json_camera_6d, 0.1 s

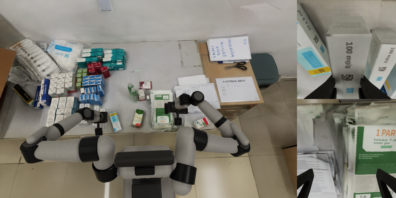R 164 82 1072, 0 40 92, -100 1 0, 89. L -304 133 1128, -1 23 97, -100 6 -2, 27. Camera 1161, -1 -40 -91
{"right": {"position": [0.164, 0.082, 1.072], "rotation": [0.008, 0.918, -0.395, -1.000, 0.008, -0.001], "gripper": 0.089}, "left": {"position": [-0.304, 0.133, 1.128], "rotation": [0.065, 0.970, -0.233, -0.998, 0.061, -0.024], "gripper": 0.027}}

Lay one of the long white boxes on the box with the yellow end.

{"right": {"position": [0.164, 0.082, 1.072], "rotation": [0.008, 0.918, -0.395, -1.000, 0.008, -0.002], "gripper": 0.089}, "left": {"position": [-0.299, 0.127, 1.116], "rotation": [0.083, 0.969, -0.232, -0.997, 0.078, -0.030], "gripper": 0.024}}
